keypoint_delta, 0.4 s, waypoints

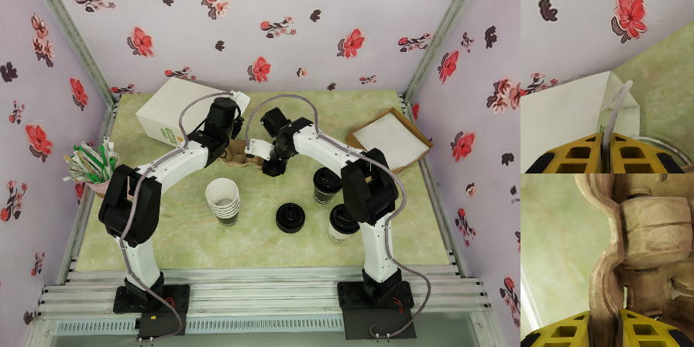R 23 884 545, -30 94 14, 25 -6 97, 15. L -102 759 671, 5 43 90, 85 46 -26, 3. Camera 965, 0 86 51, 100 0 0

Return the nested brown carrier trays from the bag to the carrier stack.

R499500496500498507498499498 L501501501499501499506505497
